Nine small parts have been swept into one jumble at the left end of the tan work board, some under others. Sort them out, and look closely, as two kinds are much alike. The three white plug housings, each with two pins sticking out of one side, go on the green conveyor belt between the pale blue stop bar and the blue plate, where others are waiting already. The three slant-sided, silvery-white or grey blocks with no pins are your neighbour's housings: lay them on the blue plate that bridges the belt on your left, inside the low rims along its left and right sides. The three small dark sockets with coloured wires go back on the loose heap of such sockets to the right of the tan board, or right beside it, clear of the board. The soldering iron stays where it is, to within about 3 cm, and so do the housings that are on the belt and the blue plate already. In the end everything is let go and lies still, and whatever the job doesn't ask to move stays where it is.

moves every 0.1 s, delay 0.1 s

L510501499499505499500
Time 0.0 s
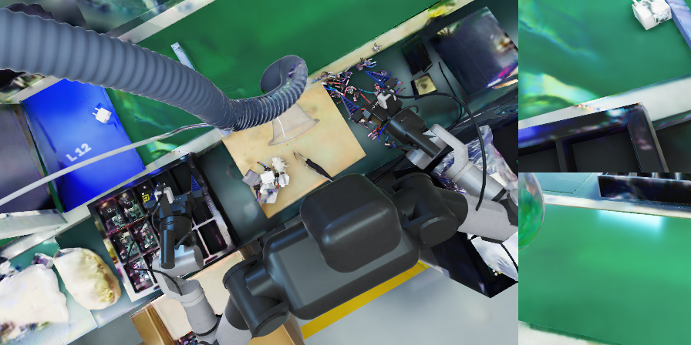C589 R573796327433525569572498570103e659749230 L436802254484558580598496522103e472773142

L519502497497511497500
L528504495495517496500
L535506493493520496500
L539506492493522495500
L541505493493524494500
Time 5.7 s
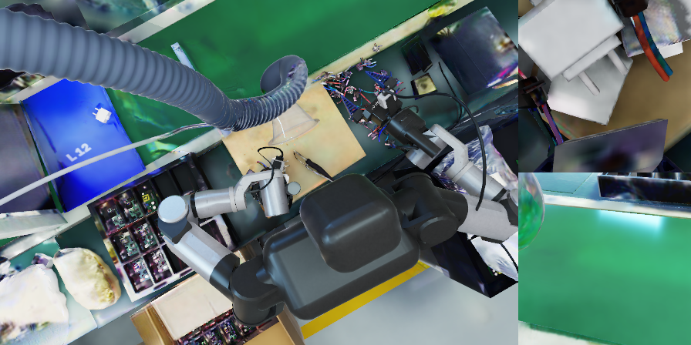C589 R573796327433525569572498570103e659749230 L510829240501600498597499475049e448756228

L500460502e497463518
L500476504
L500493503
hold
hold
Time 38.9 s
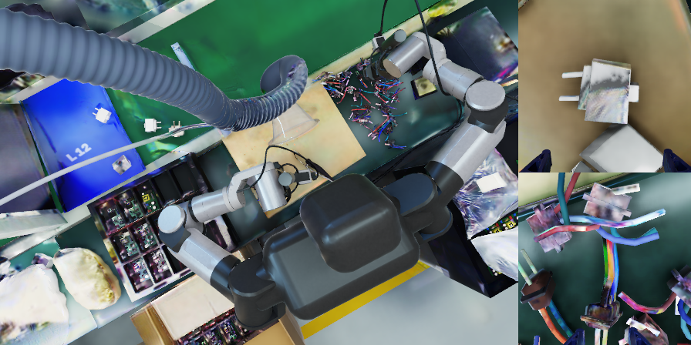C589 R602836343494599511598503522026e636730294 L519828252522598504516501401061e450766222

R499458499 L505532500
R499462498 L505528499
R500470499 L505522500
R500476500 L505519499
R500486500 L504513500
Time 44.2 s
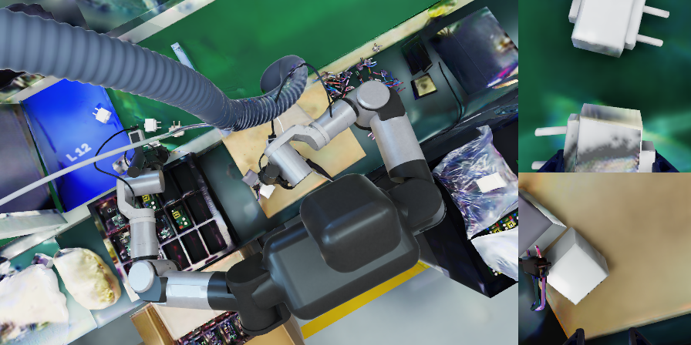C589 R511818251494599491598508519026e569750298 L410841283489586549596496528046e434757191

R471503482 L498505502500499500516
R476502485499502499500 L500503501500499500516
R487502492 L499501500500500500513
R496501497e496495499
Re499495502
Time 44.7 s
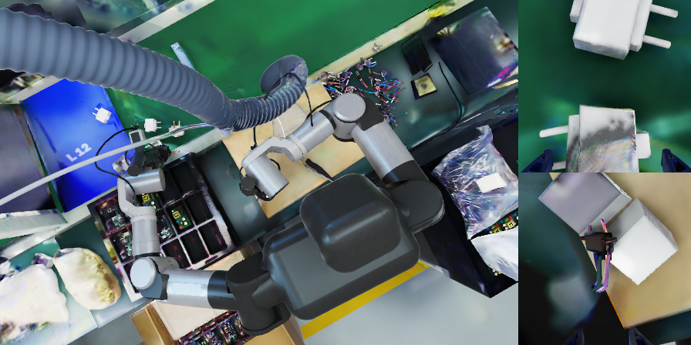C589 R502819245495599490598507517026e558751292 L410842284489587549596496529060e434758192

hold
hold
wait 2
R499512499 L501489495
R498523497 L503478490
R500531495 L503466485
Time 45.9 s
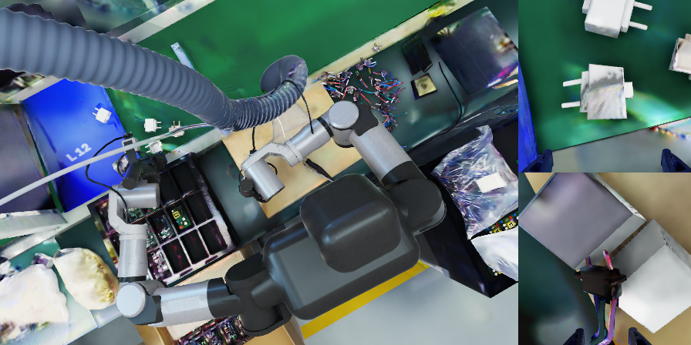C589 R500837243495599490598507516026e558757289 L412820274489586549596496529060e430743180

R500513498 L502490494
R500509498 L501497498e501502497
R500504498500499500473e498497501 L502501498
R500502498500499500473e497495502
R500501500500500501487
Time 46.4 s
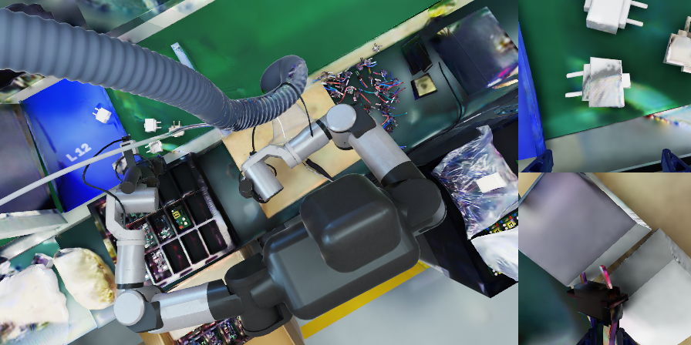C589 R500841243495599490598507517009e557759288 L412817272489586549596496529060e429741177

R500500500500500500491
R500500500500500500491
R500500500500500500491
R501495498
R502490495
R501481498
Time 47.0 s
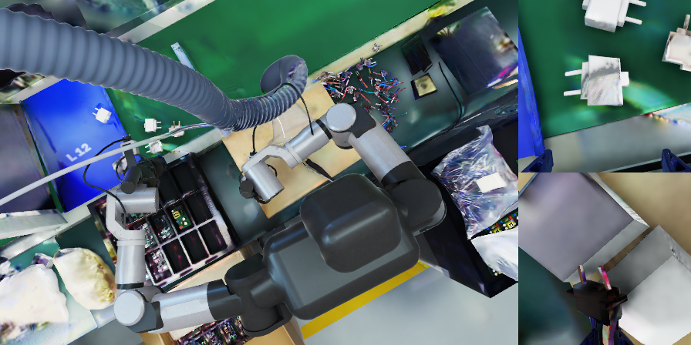C589 R501840242495599490598507517009e557757289 L412817272489586549596496529060e429741177

R501475502
R500468505
R500463506
R499463507
R499466507
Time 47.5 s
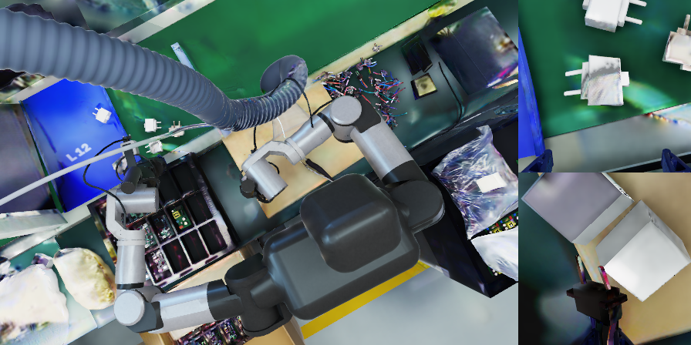C589 R502824244495599490598507517009e557751292 L412817272489586549596496529060e429741177

R499480504
R499493501
hold
hold
hold
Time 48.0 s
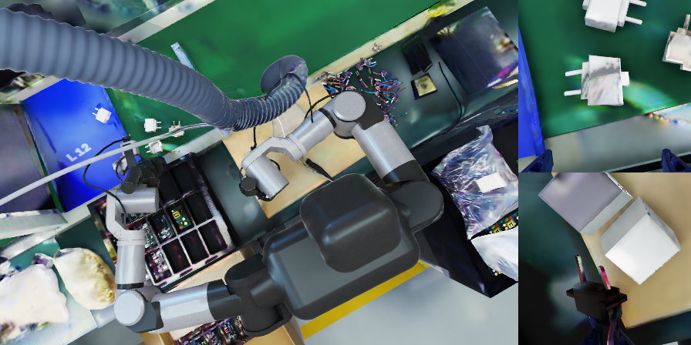C589 R502819245495599490598507517009e559748294 L412817272489586549596496529060e429741177

hold
R512498508502498500491
R525498516503495501491
R539498525503493501491
R549498530503492500491
R554498534503491500491
R554499535503490500491
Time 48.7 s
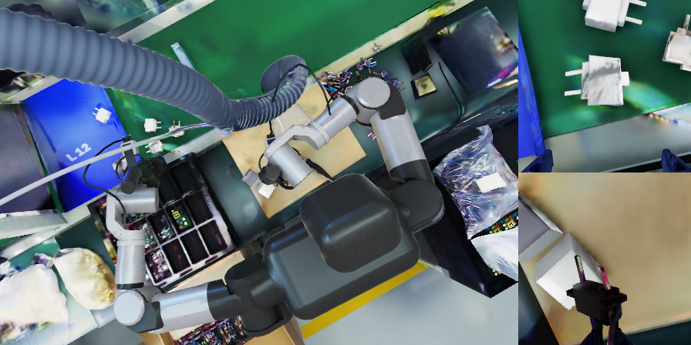C589 R522817259494600496595507529009e578744302 L412817272489586549596496529060e429741177

R552501536502491500491
R551501537501492500491e566493504
R550503539500492500491e566492497 L513500497498497499500
R549505540500492499491 L526501493496494497500
R547506542499493498491 L544501489495493496507
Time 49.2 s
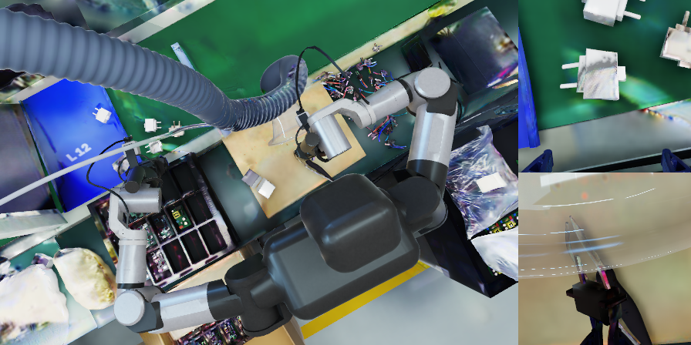C589 R549818281496600498589505546009e608738305 L417817271489588546594494534060e429741178

R545508544498493498491 L554501486493491496507
R543510547498494498491 L561501484492492495500
R543511548497495497491 L563501485493491494500
R539512546497495496491e516501492 L563501485493491494500
R535512545497496496491e508506495 L563501485493491494500
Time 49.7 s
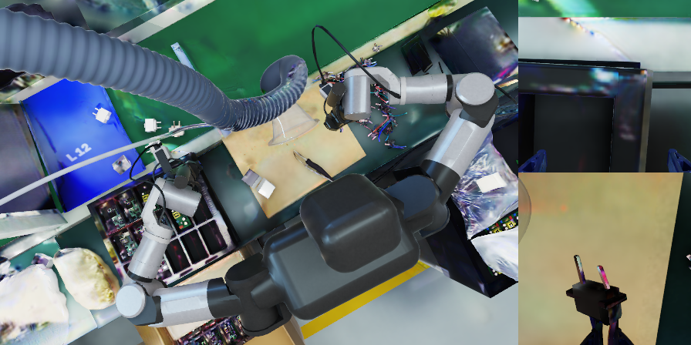C589 R571823304501600493581503559009e626732300 L447818262489595531584492554066e431747183

R530516537496497497491 L562501485493491494500e509529526
R526519533497497497491 L562501484493491494500e511529530
R519525522497498497491 L562501484493491494500
R515528514498499498491 L561501484493491495500
R509527507 L559501485493491495500
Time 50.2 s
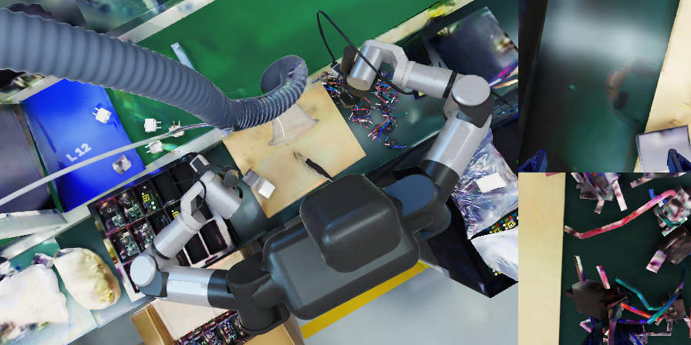C589 R582833319506599488577503564009e625736300 L478819253495599516570492571066e436759198

R506524503 L558501485494492494500e517511538
R503518500 L550502486494493495500e513503533
R503513498 L542502488495495496500
R501507499499500500514 L533501490496496497500
R500504499499500500513 L526501492497497498500e509499519
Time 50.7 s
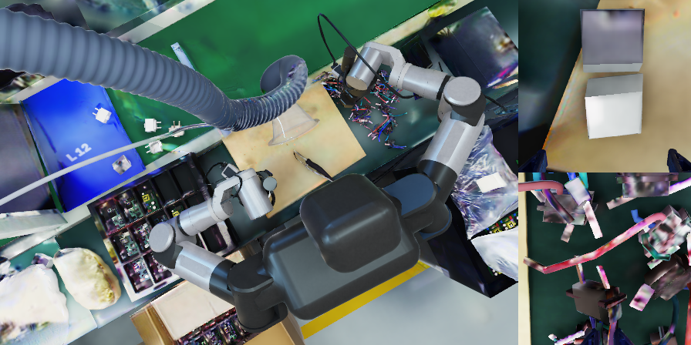C589 R584840320506599488577503564011e624740299 L503820246502600506558494581066e445766213

R500502499500500500510 L514500495e501493513
R500502498 L504500499
R500502499
hold
hold
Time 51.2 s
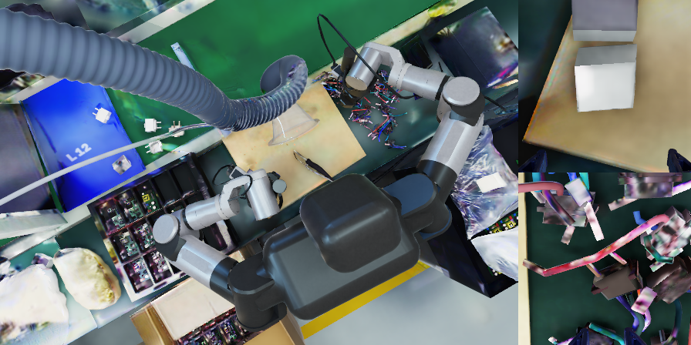C589 R584841320506599488577503564021e624740300 L506820245502600505558495582066e446766216

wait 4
R499489500 L500513500
R499479501 L501525501
R498467506 L500534499e497500494
R497462506 L500537500e496498496
R496463506 L497533500
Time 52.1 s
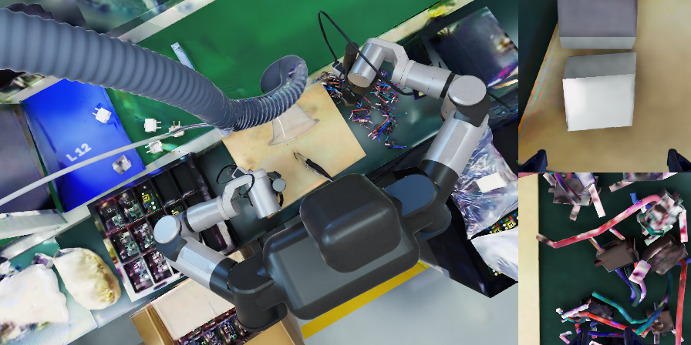C589 R584830321507599487577503564021e625736300 L507832246503600505558494582066e446767214

R497466505 L498529499
R498473505 L500524499
R498478504 L500520499
R499487502 L500514499e500499501
R499494502 L500510499e499498502
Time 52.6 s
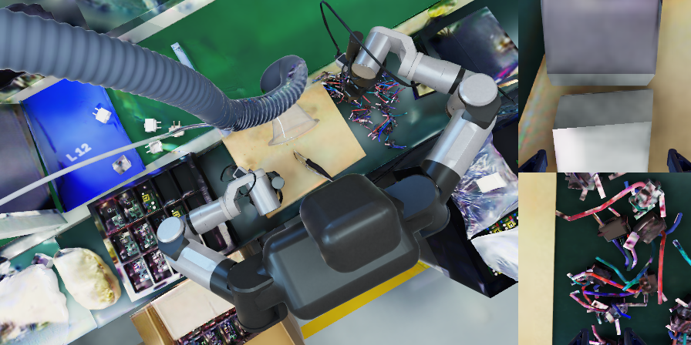C589 R583819322506599487577503564021e626730300 L507843246503600505558495582066e447769212

R500498501 L498505501500500500460
R500498501 L498502501500500500460
R500498501 L498501500500500500460
R500498501 L499500500500500501460
L499500500500499501460
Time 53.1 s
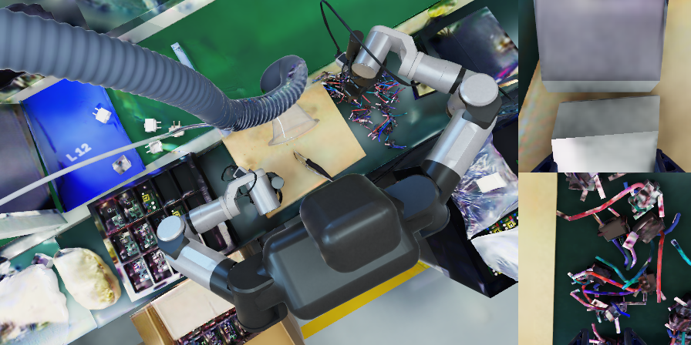C589 R583818322506599487577503564021e626730300 L507845246503600505558495582051e447769212

L499500500500500500460
L499494499
L498488499
L499478500
L500471500
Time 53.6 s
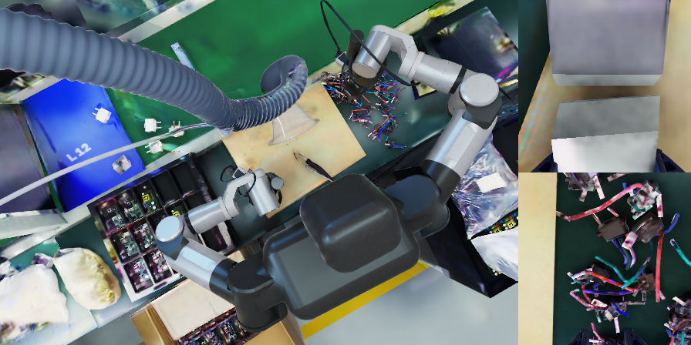C589 R583818322506599488577503564021e626730300 L507840245503600504557495582051e446766214

L500462500
L499456500e492475518
L499457502e492470520
L499461502
L499478501
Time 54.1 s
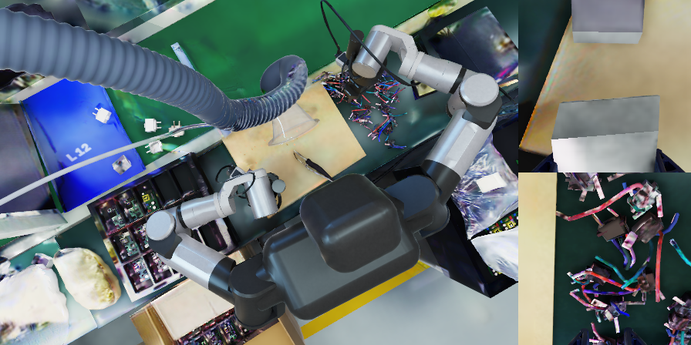C589 R583818322506599488577503564021e626730300 L506820245503600503557495582051e443758219

L500493502
Le500496503
hold
hold
hold
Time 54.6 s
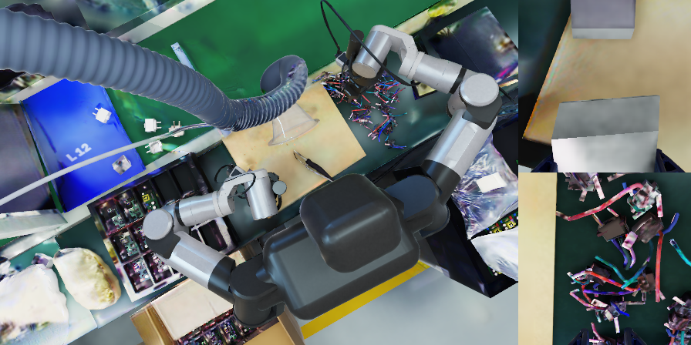C589 R583818322506599488577503564021e626730300 L506819245503600505558495582051e441754220

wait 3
L486499506501500502490
L472497512503500504490
L455495521506499507490
L446494526508499508490e479468479
L441494528508499508490e480468475
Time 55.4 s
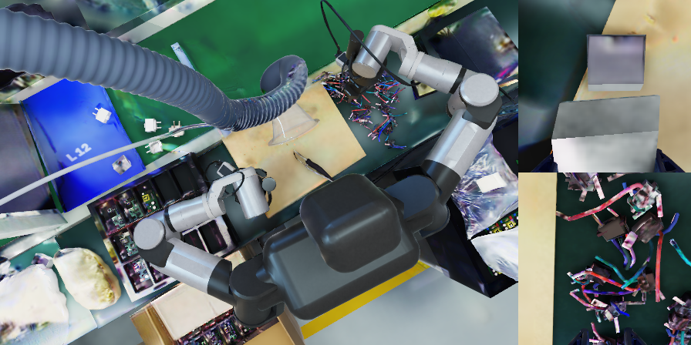C589 R583818322506599488577503564021e626730300 L490817252495599512558493581051e436747214

L438494527508499509490
L438495526508498509490
L438496524508498509490
L436498523508498509490
L435499521507499509490
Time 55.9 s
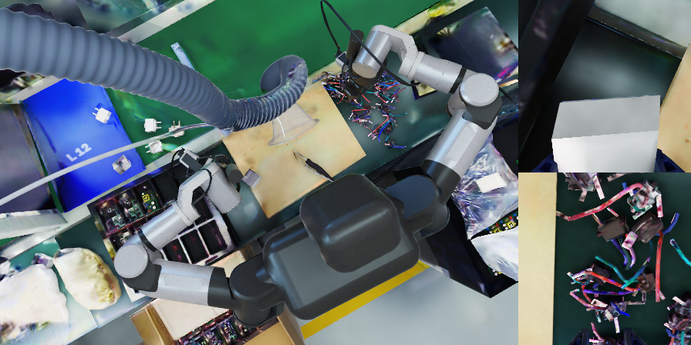C589 R583818322506599488577503564021e626730300 L458815266478594526559491580051e429737201

L435501518507498509490
L435503517507498509490e498501481
L434506514506498509490e499506484
L433507513506497509490
L433509510505497510490
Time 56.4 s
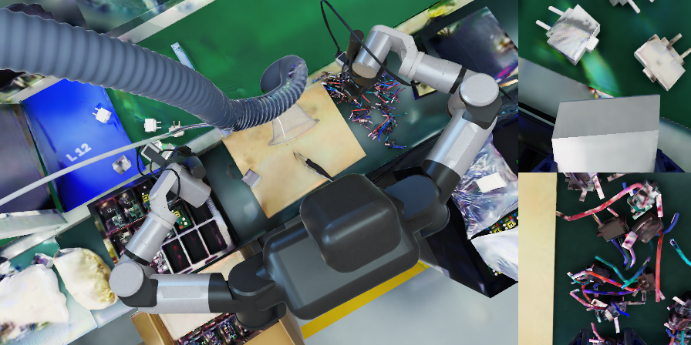C589 R583818322506599488577503564021e626730300 L424816275463585537559491580051e428735192

L433510508505497510490
L433513505505497509490
L433515504504497509490
L438516501503497509490
L442516501503497508490e505523503
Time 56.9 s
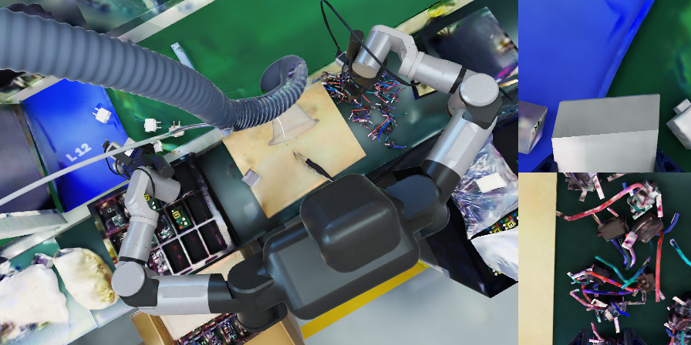C589 R583818322506599488577503564021e626730300 L391822280448573543557493582051e429741192

L450520501503498506490e507526507
L456522503503497505490
L465523504501498504490
L472523506
L478520506500499502490
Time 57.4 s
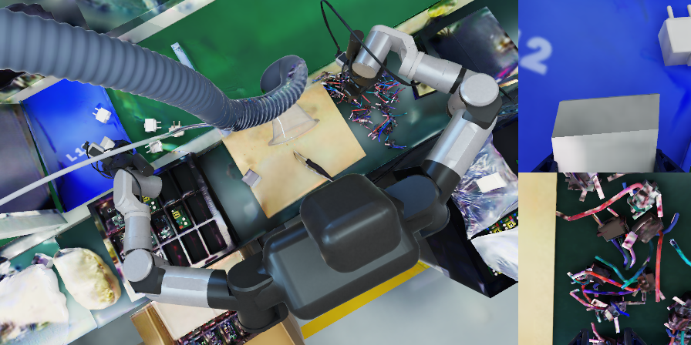C589 R583818322506599488577503564021e626730300 L373832282442568545556494582051e432750197

L483517505
L489513503
L492508502
L495504501500499500516
L498502500500500500516
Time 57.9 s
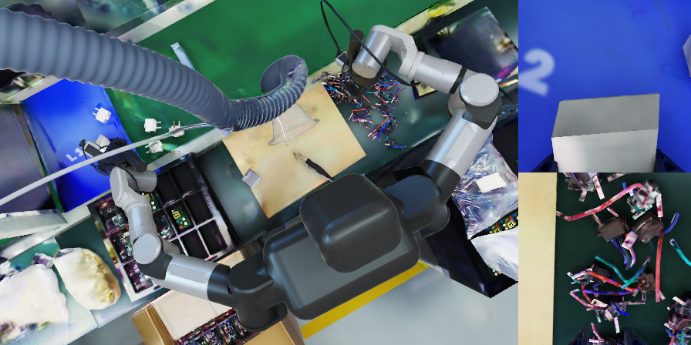C589 R583818322506599488577503564021e626730300 L366839284440567544555495583052e436756205

L499500500500500501513
hold
hold
hold
L507490495
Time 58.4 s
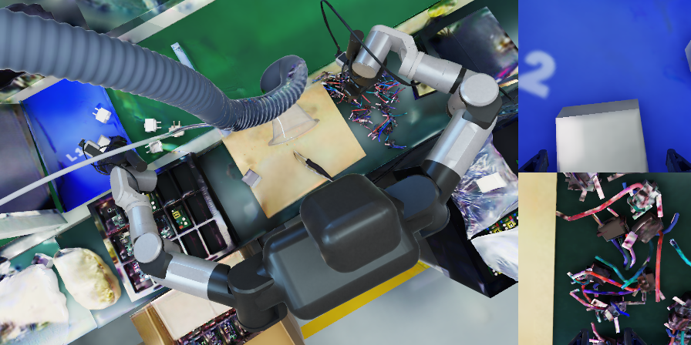C589 R583818322506599488577503564021e626730300 L366839285440567544555495583065e435755203

L515480490500500499500
L530472487499501497500
L543469486498502496500
L555477488496502494500
L561487489494502491500
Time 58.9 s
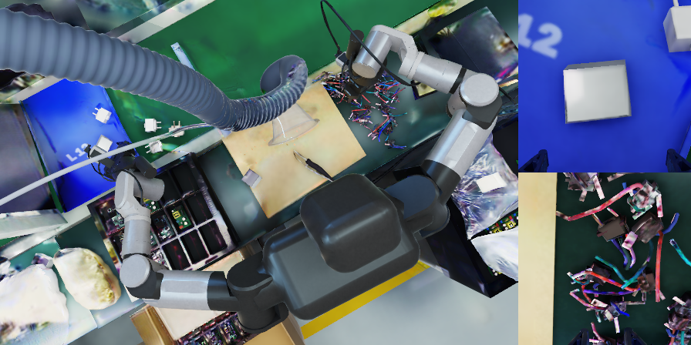C589 R583818322506599488577503564021e626730300 L382827277444572541554495584065e430746192

L564492489494502490500
L561492489495501491500e499497493
L562494490494501491500e500502496
L562495489494501490500
L562494490495502490500
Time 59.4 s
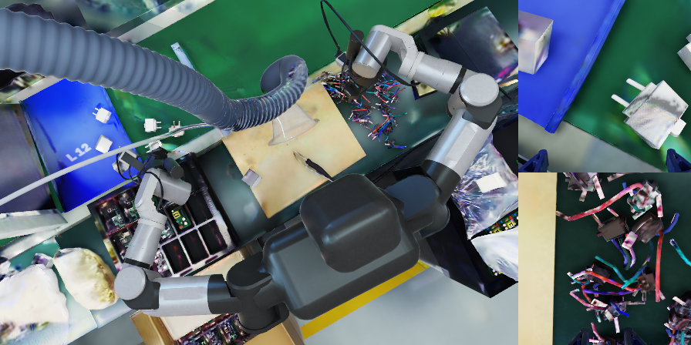C589 R583818322506599488577503564021e626730300 L415824270459586532555495584065e429743189

L561494490494502491500
L561495490494502491500
L562495490494502491500
L561495489494501491500e506517514
L561495489495501490500e507519516
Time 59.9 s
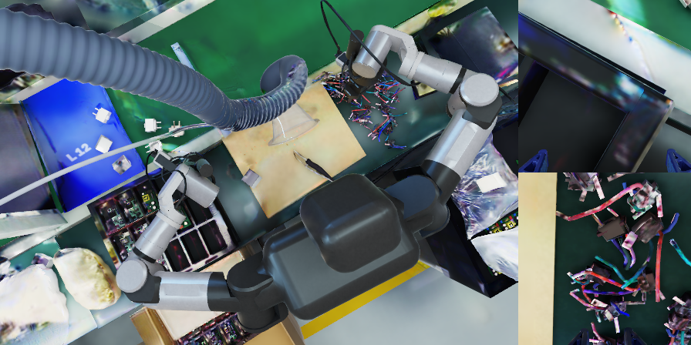C589 R583818322506599488577503564021e626730300 L447822263475595521556496583065e430746195

L561496488494501490500
L560496489494502491500
L558496490495502491500
L556496488494501491500
L549497490495501492500e508502525
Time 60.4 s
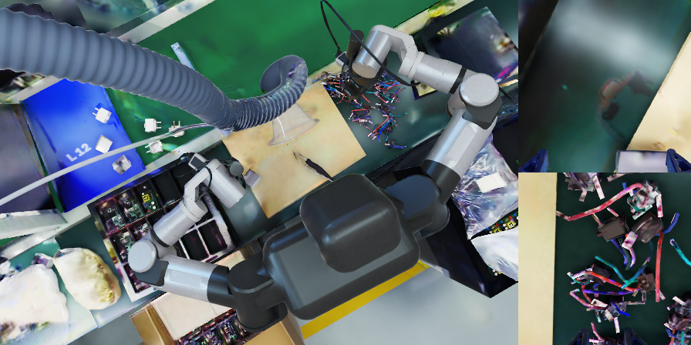C589 R583818322506599488577503564021e626730300 L476821257492599511556495583065e434753204

L542498492496502493500e506496523
L532498494497502495500
L526498495498501496500
L513499497
L503500500e499494505
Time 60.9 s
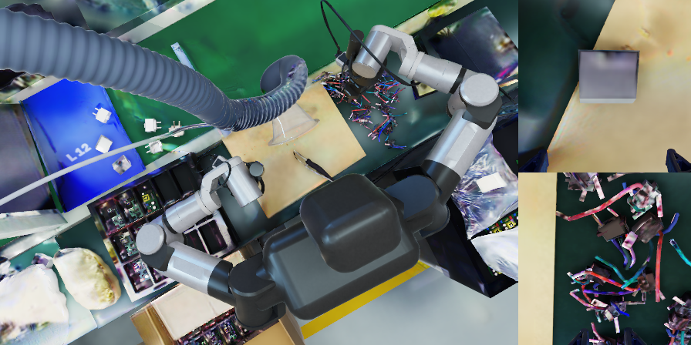C589 R583818322506599488577503564021e626730300 L494820253503600505557495582065e438755213

Le498493503
L498500501
hold
hold
L499513502
L499525502
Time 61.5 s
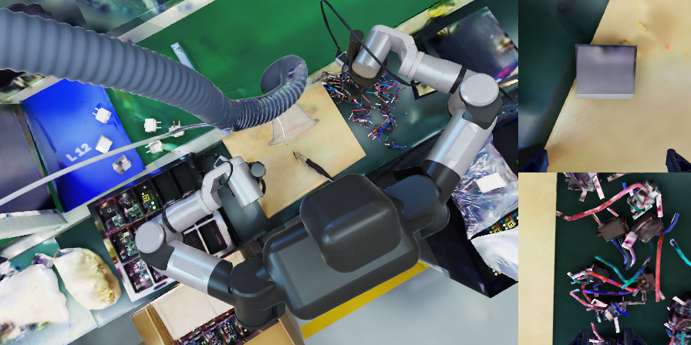C589 R583818322506599488577503564021e626730300 L494822254502600505557494582065e438755213

L500534500
L500536501
L501534499e505511498
L502530499
L501524500
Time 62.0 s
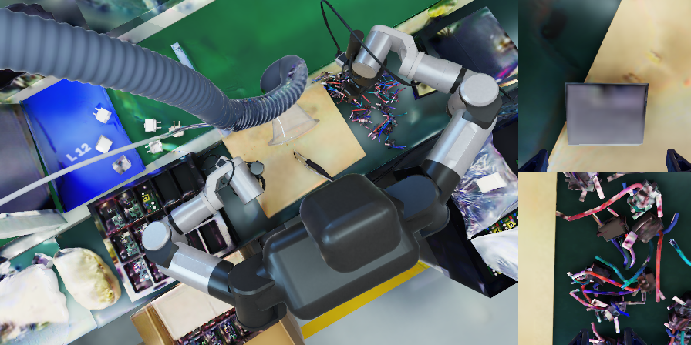C589 R583818322506599488577503564021e626730300 L494838255503600505557494582065e440761211

L501520500
L501514500
L501510499
L501505500499500500460
L500502500499500500460
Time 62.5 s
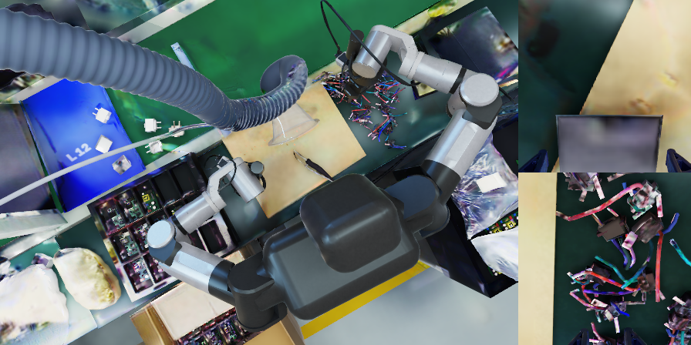C589 R583818322506599488577503564021e626730300 L494845255503600504557495582052e442763211

L500500500500500500460
L500500500500500500460
L500500500500500500460
L500500500500500500460
L500494500
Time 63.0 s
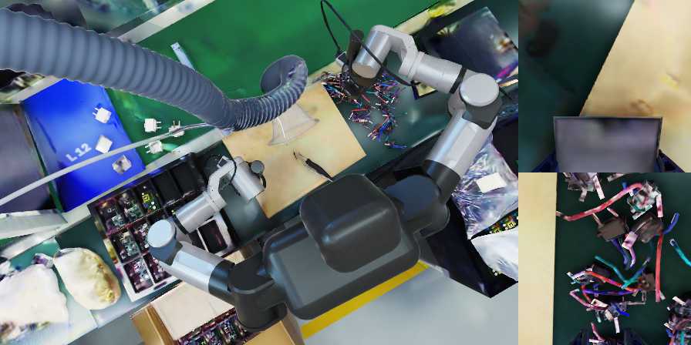C589 R583818322506599488577503564021e626730300 L494845255503600504557495582050e442763211

L500488500
L499478500
L499471500
L499462501
L499456500
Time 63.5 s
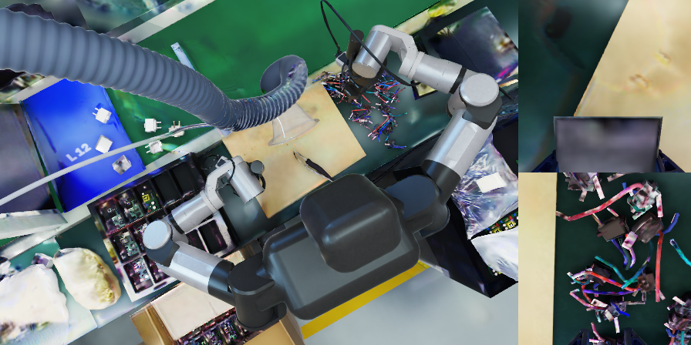C589 R583818322506599488577503564021e626730300 L494833253503600503556496583050e440759212

L499458501
L499462501
L499479501
L500494502
hold
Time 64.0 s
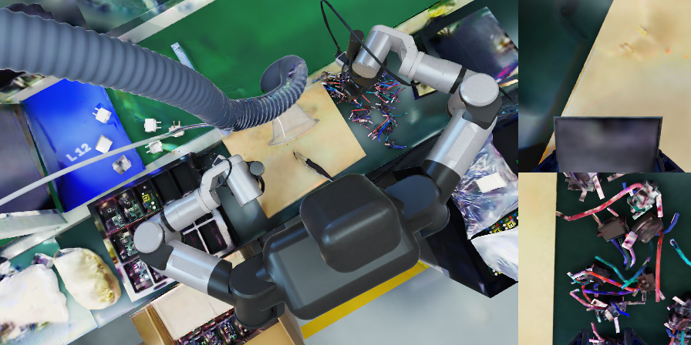C589 R583818322506599488577503564021e626730300 L494819253503600504557495582050e437751214

hold
L486498501501500502490
L472497501502500504490
L456496503503499505490
L446496503503498506490
L439496503504497507490e485473469
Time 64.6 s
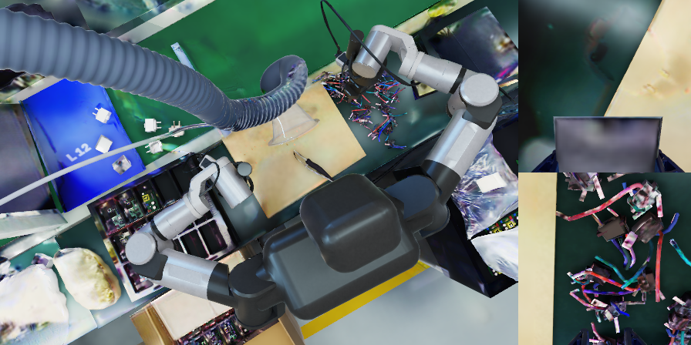C589 R583818322506599488577503564021e626730300 L477817254495600507557497582050e432745206

L438496504504498508490e488475469
L437497503503498508490
L437498502503497507490
L436500502504497508490
L436501502504498508490
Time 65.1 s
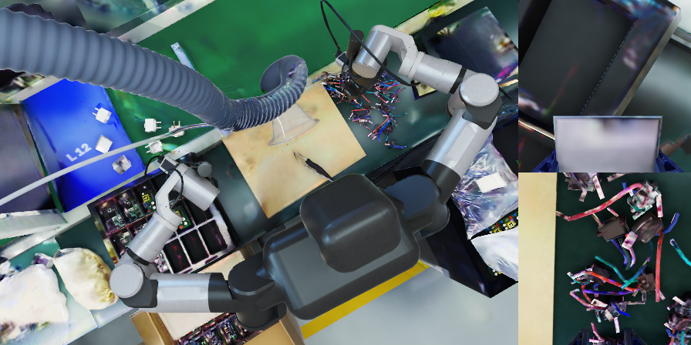C589 R583818322506599488577503564021e626730300 L444816256481597514555499584050e428735191

L437503500503498508490
L436503500503498508490
L436505500503498508490e501501486
L435506499503498508490e501505489
L437508499503498507490
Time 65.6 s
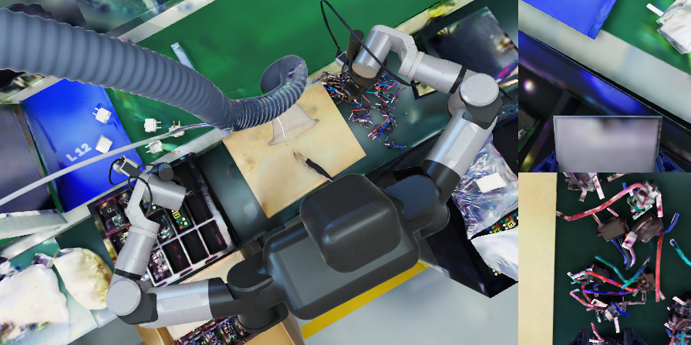C589 R583818322506599488577503564021e626730300 L411818257467592519554501584050e427732184

L436508498503498508490
L437510497503499508490
L439512497503499507490
L443512497502499507490
L447512497502499507490
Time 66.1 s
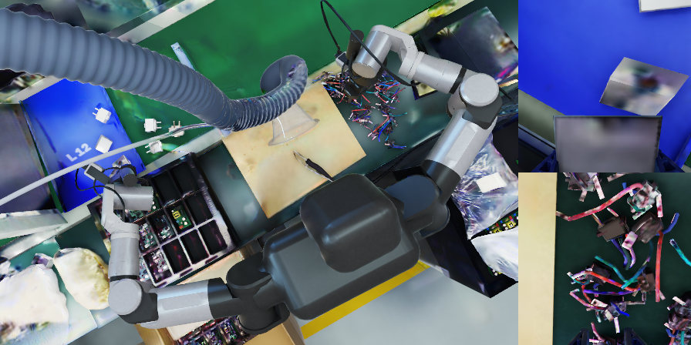C589 R583818322506599488577503564021e626730300 L383822257456586524553504585050e428735183

L454515498502499506490
L459516499502499505490e504524512
L468519501501499503490e506525515
L474520500501498502490
L481518502
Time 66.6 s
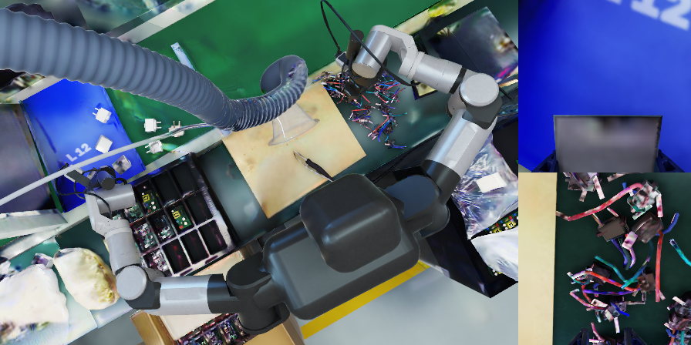C589 R583818322506599488577503564021e626730300 L361832257448581526552506585050e430746190

L486516502
L491512502
L494508501
L497504500500500501516
L499502500500500501516
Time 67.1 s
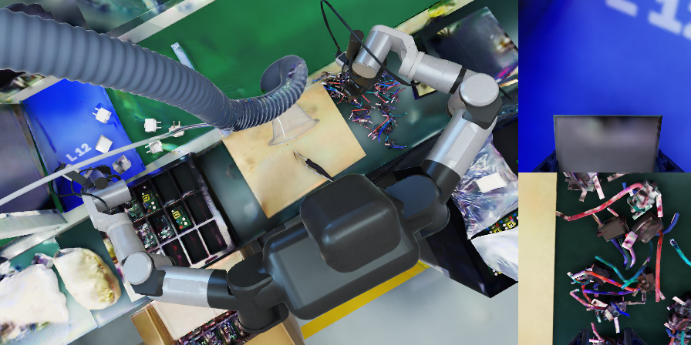C589 R583818322506599488577503564021e626730300 L357838258447581526552507585051e432751196

L500501500500500500513
hold
hold
hold
L505491499
L510482497
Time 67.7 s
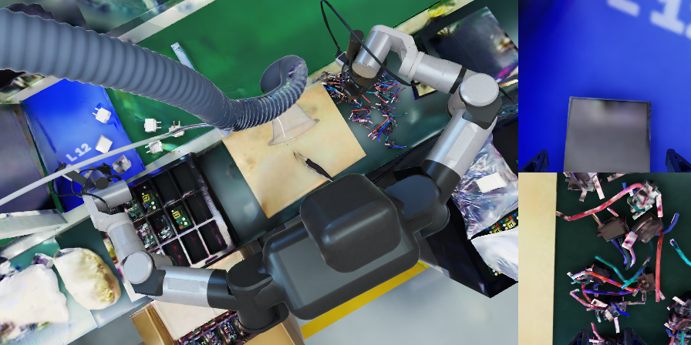C589 R583818322506599488577503564021e626730300 L358837257447581526551506586064e431749194

L514473494
L518468493
L517469493
L517473494
L514479494
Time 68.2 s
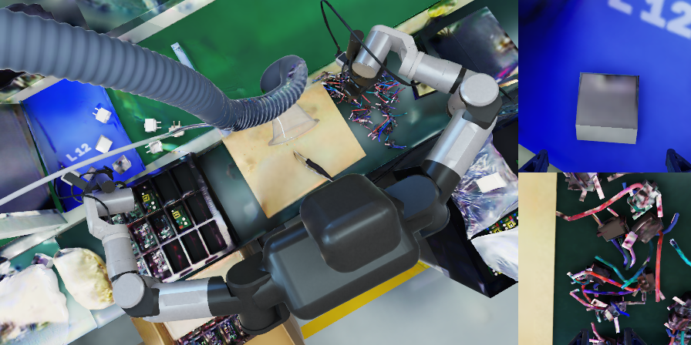C589 R583818322506599488577503564021e626730300 L364823254447581526551506586064e428740184

L511482495
L506491497
L502497500
hold
hold
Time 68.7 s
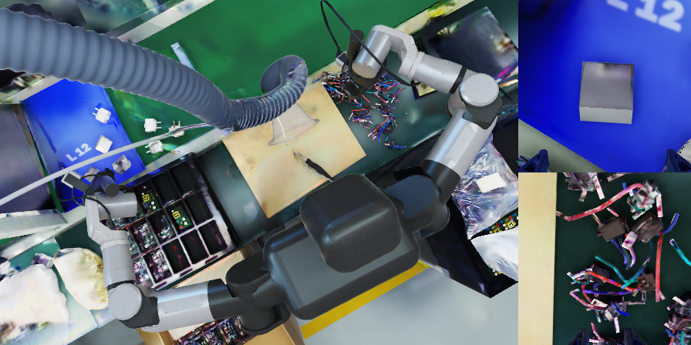C589 R583818322506599488577503564021e626730300 L367817252447581526552507585064e428734180

hold
hold
hold
hold
hold
